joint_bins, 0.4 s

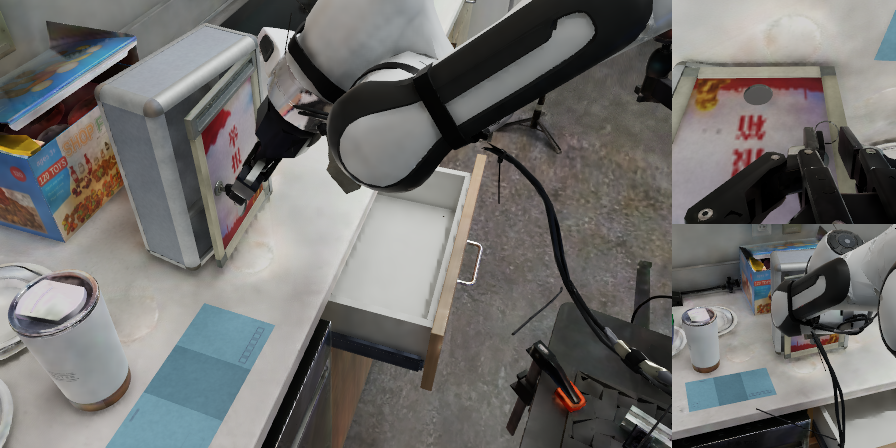R joints -9 19 20 -114 -2 165 -8, 717 137 345, 49 17 -85, -32 95 1, 23. Camera 290 518 808, 43 -59 -68, -81 -59 0

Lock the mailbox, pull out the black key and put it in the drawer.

129 129 127 129 128 128 128 65
